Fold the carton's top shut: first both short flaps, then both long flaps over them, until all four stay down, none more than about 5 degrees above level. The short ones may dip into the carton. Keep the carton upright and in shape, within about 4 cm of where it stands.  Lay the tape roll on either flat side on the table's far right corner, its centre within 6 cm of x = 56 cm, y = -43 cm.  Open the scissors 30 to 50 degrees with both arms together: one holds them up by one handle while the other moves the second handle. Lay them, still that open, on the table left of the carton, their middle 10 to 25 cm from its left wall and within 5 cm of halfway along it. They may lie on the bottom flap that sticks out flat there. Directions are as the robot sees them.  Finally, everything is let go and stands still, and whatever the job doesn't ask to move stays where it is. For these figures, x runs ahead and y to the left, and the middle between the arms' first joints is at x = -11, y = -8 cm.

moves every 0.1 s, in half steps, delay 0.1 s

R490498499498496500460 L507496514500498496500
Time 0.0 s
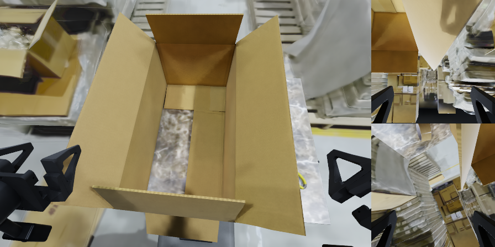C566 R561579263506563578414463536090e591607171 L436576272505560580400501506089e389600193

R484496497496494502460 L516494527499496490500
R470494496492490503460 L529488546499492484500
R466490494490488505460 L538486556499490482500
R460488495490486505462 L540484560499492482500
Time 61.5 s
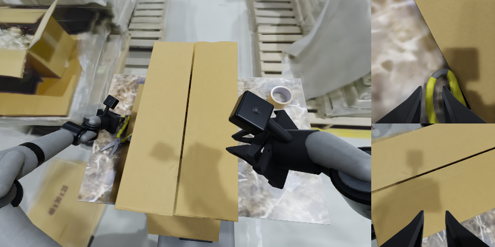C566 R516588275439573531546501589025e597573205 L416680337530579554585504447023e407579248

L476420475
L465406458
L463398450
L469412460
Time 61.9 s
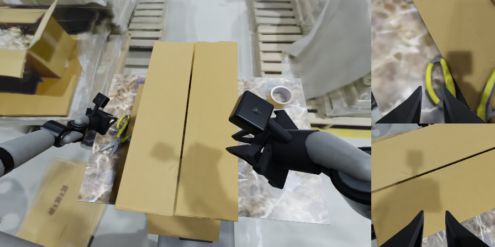C566 R516588275439573531546501589025e597573205 L412666329530580553585503447023e402567241

L480428475
L493460490
L498488496
L500502498
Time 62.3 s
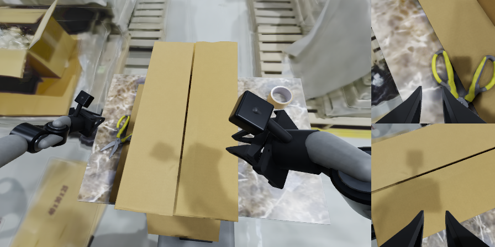C566 R516588275439573531546501589025e597573205 L407655325529578555585505448023e399557233

L500504498
hold
L500504498
L500502498
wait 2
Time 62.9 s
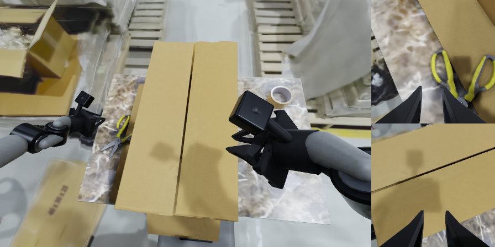C566 R516588275439573531546501589025e597573205 L408655324529579555585505448023e399557233

hold
hold
hold
hold
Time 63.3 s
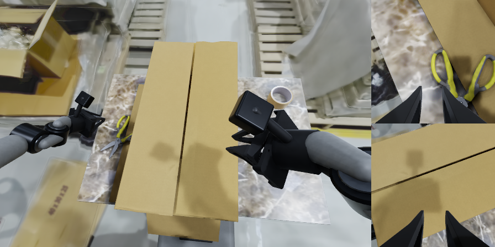C566 R516588275439573531546501589025e597573205 L408655324529579555585505448023e399557233

hold
hold
hold
hold
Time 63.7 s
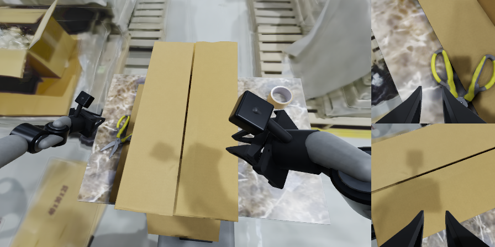C566 R516588275439573531546501589025e597573205 L408655324529579555585505448023e399557233

hold
hold
